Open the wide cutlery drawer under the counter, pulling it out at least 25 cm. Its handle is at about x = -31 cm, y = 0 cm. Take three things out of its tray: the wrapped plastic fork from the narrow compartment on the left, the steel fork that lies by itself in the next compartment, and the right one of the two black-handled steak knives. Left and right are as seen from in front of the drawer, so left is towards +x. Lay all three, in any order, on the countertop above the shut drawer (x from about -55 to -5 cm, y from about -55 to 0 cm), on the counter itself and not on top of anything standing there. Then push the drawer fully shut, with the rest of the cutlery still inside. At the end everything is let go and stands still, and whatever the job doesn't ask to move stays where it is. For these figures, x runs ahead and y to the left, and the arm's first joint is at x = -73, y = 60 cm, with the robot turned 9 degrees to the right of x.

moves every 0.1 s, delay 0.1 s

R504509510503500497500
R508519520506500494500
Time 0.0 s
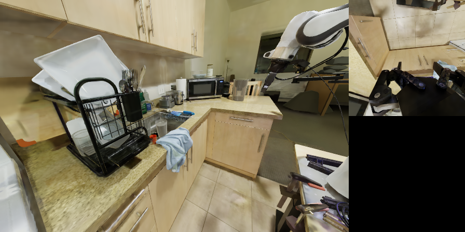C521 R628536414481597514437499422088e700462301

R512528530509501491492
R515535536511501489491
R515535536511502489493
R514535537511502489490
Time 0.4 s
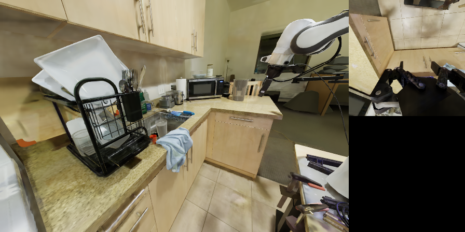C521 R631544422489597522438511422079e695460304

R514534537511502489490
R514532537511502489492
R514533537511502489500
R514534538512501489500
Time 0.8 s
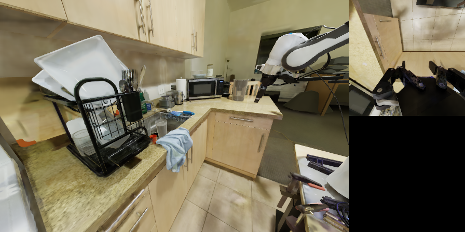C521 R635553432500595532439525425069e687457310

R514533536511501489500
R514534536511501489491
R513534537511501490491
R512533537511501490492
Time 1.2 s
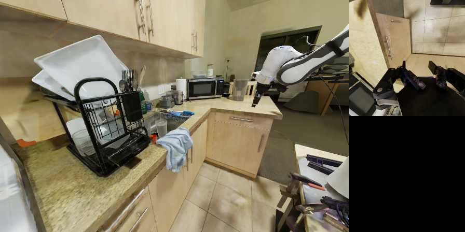C521 R639563441511590542443540429060e678454319

R511533539511501491500
R510532541511501491500
R509530542511501491500
R508531543511501491490
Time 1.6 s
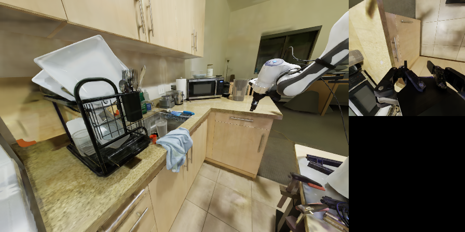C521 R644573450521583551448554434060e671454331

R508532545511501491490
R507532544511501492492
R509533545511501491500
R511532545511502490500
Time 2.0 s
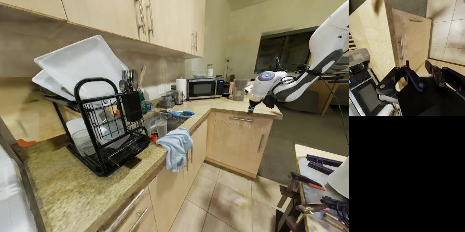C521 R647582460528575559453565440050e665457345

R510530545511502490500
R509530545512502490490
R509531545512501490490
R507530544512501490492
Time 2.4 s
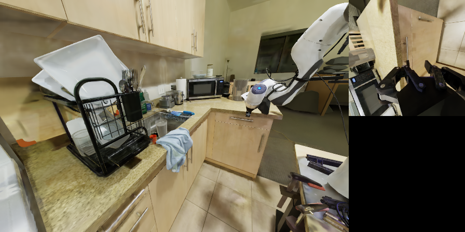C521 R652592470537566565460575447040e660463359

R507531544512501490500
R507531545513500490500
R507531543513500490500
R507530542512500490493
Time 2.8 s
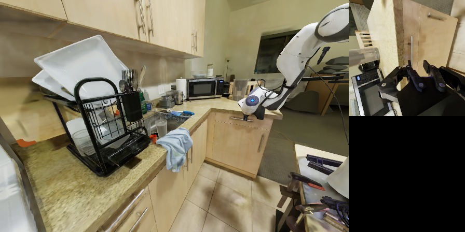C521 R655601480544555571468583455040e655472371

R506528539511500491493
R505524536511500492494
R504519532510500493500
R503512525508500495500
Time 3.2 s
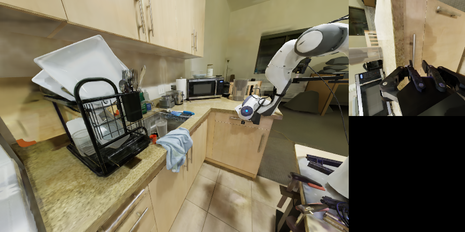C521 R658609488549545575475589463033e650481380

R502509522507499496500
R502505519506499496500
R502503517506499496500
R502503516505499497500
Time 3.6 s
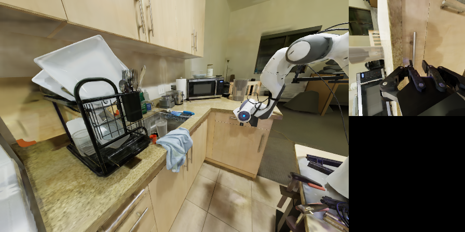C521 R659613492550541576478591466032e648486384

R501503514505499497500
R501503514505499497500
R501503514506499497500
R500502512505499498500
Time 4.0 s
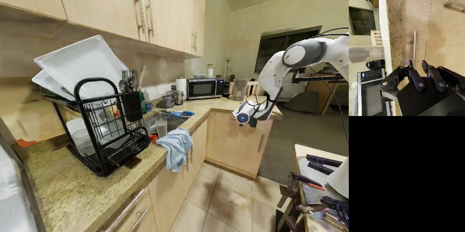C521 R660615495551538577480593468032e647489386

R500500509504499498500
R499498508504499499500
R499496507503499499500
R499495506503499499500
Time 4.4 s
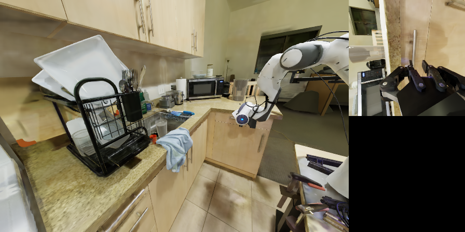C521 R660616496551537578481593469032e646491387

R499495505503499499500
R499496504
R499498502
hold
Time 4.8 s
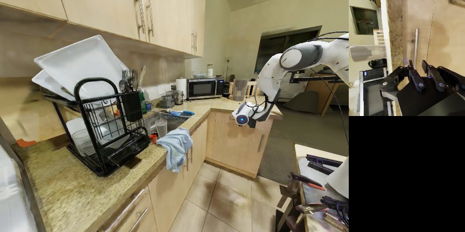C521 R660614497551534579482594471032e646491387

hold
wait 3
R504503506
R508507513
R512510519
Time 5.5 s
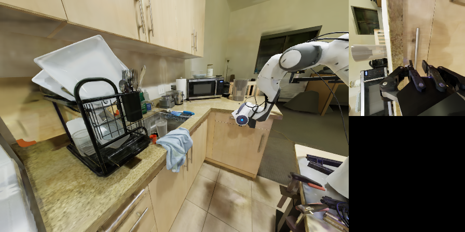C521 R660614498551533579482594472032e646493388

R514514523
R513516522
R511517521
R508515517497500503500
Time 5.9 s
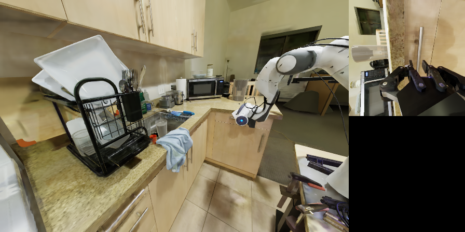C521 R664616504552531580484595474032e646496390

R506513514497500503500
R504510510497500502500
R502509508497499502500
R501508505497499502500
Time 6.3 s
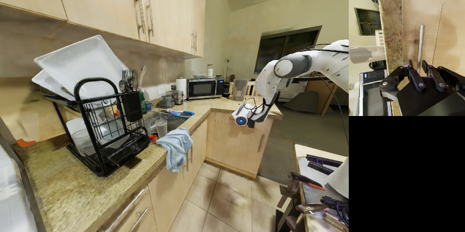C521 R666618507552531579483595474032e647500392

R501507503497499502500
R501506502496499502500
R501505501496500502500
R501505501496500502468
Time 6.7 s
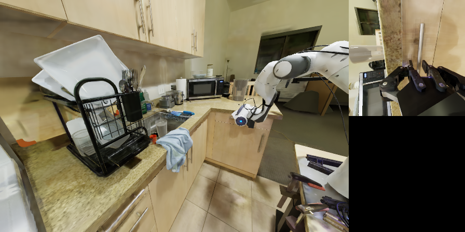C521 R666619508552531580483595474032e647500393

R501505501496500502468
R502504500497500502471
R502503500498500501480
R502499501499500500489
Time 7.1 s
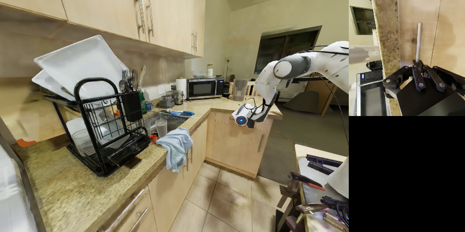C521 R666620508551534579481594472012e647500393

R502499501499500499489
R502499501499500499489
R502499501
R502499501
R502499501
